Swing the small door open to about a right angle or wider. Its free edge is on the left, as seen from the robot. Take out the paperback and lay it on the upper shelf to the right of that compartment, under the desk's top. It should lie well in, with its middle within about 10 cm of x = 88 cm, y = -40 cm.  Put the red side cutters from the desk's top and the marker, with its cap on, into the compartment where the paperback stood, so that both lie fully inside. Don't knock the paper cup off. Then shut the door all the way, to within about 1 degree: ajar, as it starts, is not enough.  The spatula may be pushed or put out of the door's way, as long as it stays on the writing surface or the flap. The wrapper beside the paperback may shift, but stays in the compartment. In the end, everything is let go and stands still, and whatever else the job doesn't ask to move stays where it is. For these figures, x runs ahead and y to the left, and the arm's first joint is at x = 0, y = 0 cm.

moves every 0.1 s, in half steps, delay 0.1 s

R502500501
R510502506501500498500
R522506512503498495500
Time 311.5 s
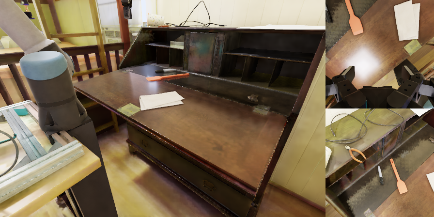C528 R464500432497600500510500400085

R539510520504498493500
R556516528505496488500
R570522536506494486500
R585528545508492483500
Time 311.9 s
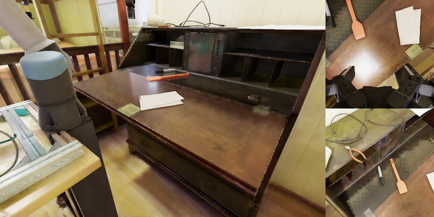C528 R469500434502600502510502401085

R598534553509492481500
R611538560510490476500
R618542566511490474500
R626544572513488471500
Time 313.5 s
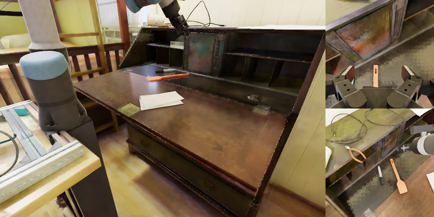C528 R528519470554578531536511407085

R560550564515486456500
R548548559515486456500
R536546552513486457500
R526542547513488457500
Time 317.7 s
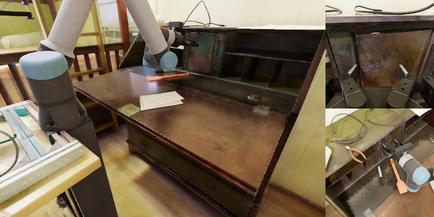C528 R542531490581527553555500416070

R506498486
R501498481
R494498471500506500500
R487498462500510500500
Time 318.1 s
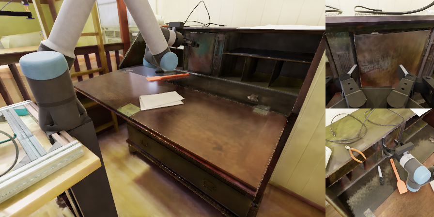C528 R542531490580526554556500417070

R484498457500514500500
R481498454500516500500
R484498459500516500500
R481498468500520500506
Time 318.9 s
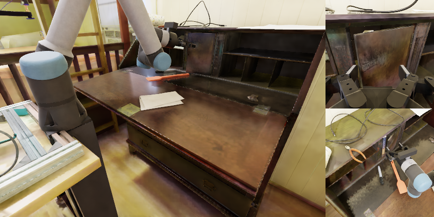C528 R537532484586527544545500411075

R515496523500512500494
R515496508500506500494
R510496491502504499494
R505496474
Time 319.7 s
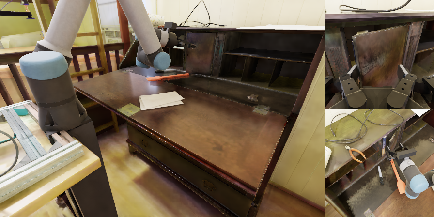C528 R538532481589527538539500408070

R496492455
R497492451
R496492449499496498500
R496492449
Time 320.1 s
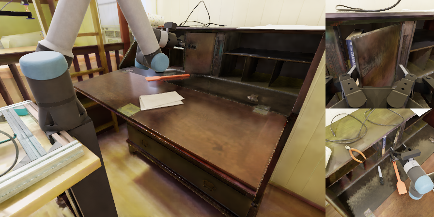C528 R537532476588527539540500408070

R496492449
R494492450502496499500
R495492454
R499492452502494499500
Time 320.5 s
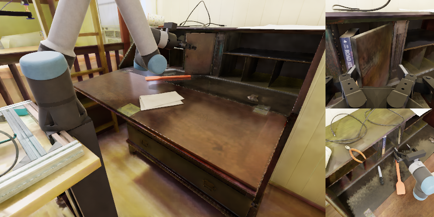C528 R537532470588527540542500409070

R503492453502494499500
R507492452501492498500
R509492452499492498500
R511492449499492498500
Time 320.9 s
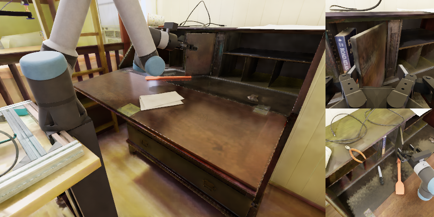C528 R537532465587527542544500410070

R511492449499492498500
R511492449499492498500
R510492454501492498500
R513492457502492499500
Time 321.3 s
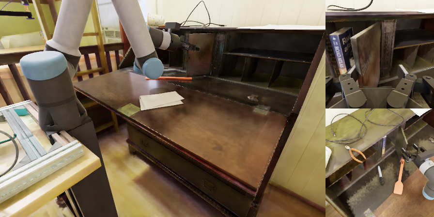C528 R538532459585527546547500412070

R517492458502492499500
R522492459500492500500
R523492458499490498500
R525492457499490498500
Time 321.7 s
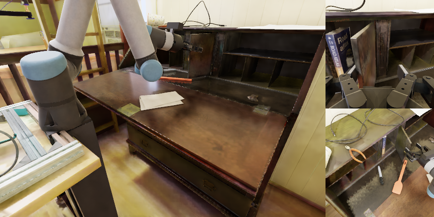C528 R540532454583527549550500414070

R525492457499490498500
R525494456500490500500
R527494455500490500500
R521494465500492500500
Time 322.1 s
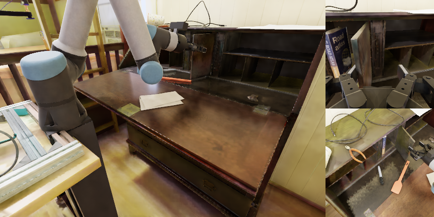C528 R543532449581527552554500416070

R524494468502492499500
R529494471501492498500
R533492470501490498500
R539494470499490498500
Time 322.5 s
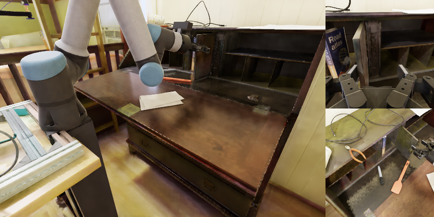C528 R546531446579526555557500418070

R534496474500490500500
R536496473500490500500
R536498473500490500500
R540498472500490500500
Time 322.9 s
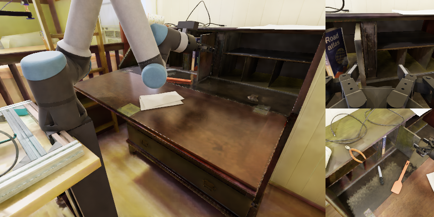C528 R549531443577526558560500420070

R541498470500490500500
R536498473500492500500
R517500479500494500500
R496502485
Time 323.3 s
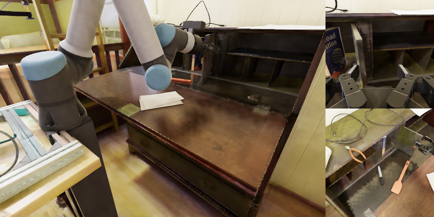C528 R554531439574526562564500423070

R478504488
R466506491
R458504491
R454502492
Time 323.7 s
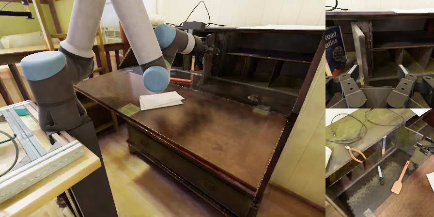C528 R551532438574527562565501424070

R452502493
R455500502499498498485
R458500512498498501485
R460500520498498501485
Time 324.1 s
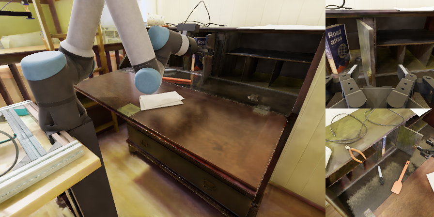C528 R546533438573527563565501424070

R461500525
R461500530498498501500
R461500532
R463498531498496501500
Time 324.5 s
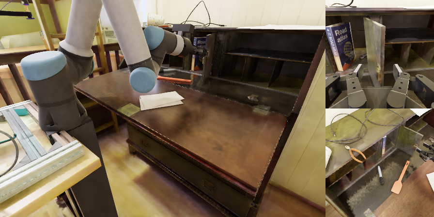C528 R541534441573528563565501424055

R467498530
R470494527498498501489
R474492524498498501489
R475488522498498501489
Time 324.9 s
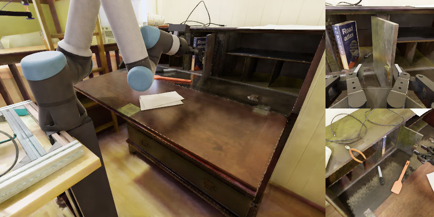C528 R537534444572529564566500425055

R477488521
R478488519
R482488518499500502500
R483488515
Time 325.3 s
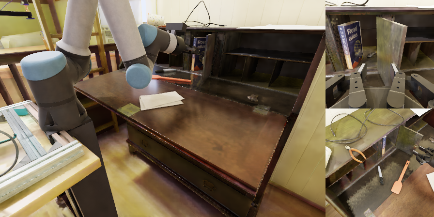C528 R535533447571530564567500426044

R485490515
R487490512
R487490512498500501500
R489490512
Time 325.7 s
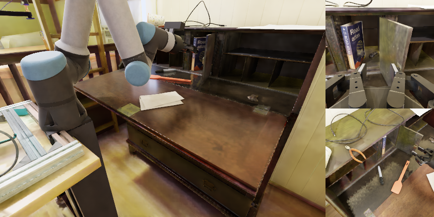C528 R533533448571531564567500425044

R490492509
R490492509
R492492508
R491492507498500501500
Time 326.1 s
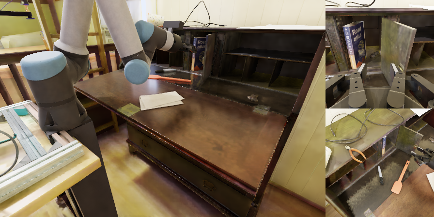C528 R532532449571531563567500425044

R491492507
R493494506
R493494506
R493494506
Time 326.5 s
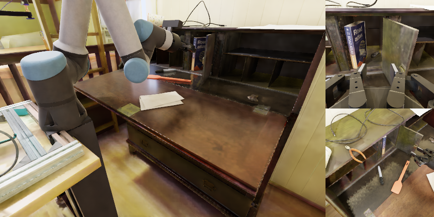C528 R531532450571532563567500425044

R493494506
R493494506501498502500
R493492506
R493492506
